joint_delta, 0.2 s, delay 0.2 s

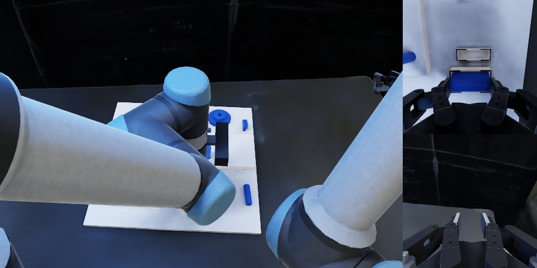R joints -239 -70 140 -209 -43 -39, 512 -493 172, 89 -6 -45, -2 -99 10, 30. L joints -234 -83 134 -142 -90 45, 342 4 45, 0 0 -100, -99 16 0, 54. Camera -101 42 717, 65 -9 -75, -12 -99 2

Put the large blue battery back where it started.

R500500500500500500501 L500489493518500501460
